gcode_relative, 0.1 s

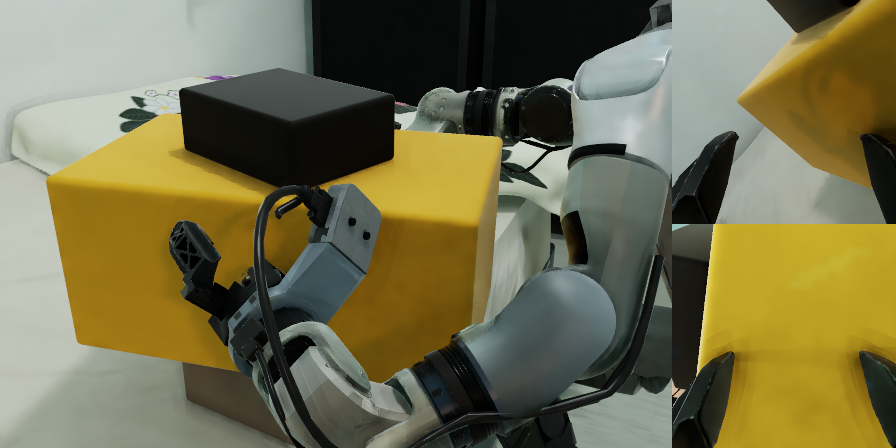R 308 122 657, -1 100 7, 17 7 -98, 78. L 223 358 684, 92 -36 12, -17 -68 -72, 78. Camera -176 682 941, 60 -69 -42, -76 -65 -2

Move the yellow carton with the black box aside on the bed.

T1 G91 G1 X-0.8 Y1.5 Z5.8 A1.3 B-0.3 C0.3 S78.0
T2 G91 G1 X0.3 Y1.0 Z4.7 A0.1 B-1.1 C0.2 S78.0
